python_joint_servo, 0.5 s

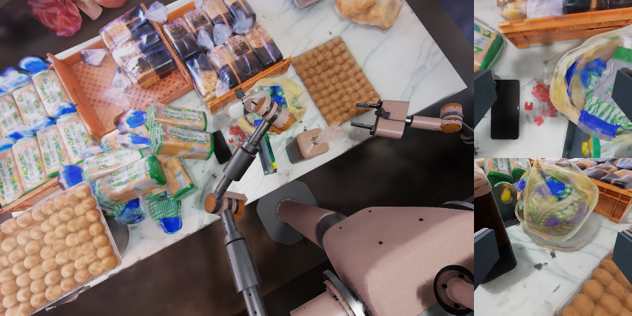R joints 99 -34 -104 -120 76 39 -18, 404 -285 246, 66 64 -40, 70 -71 1, 78. L joints -147 -95 145 -78 -23 99 -54, 655 128 282, 45 -1 -89, -3 -100 0, 78. Camera 372 288 1048, 12 -7 -99, -46 -89 0
right.servo_j([1.725, -0.587, -1.808, -2.095, 1.323, 0.677, -0.315])
right.gripper.move(0.078)
left.servo_j([-2.568, -1.653, 2.531, -1.362, -0.395, 1.723, -0.944])
left.gripper.move(0.078)

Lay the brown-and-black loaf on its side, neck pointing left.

right.servo_j([2.212, -0.709, -1.967, -1.989, 1.765, 1.100, -0.578])
right.gripper.move(0.068)
left.servo_j([-2.525, -1.495, 2.468, -1.515, -0.297, 1.853, -1.142])
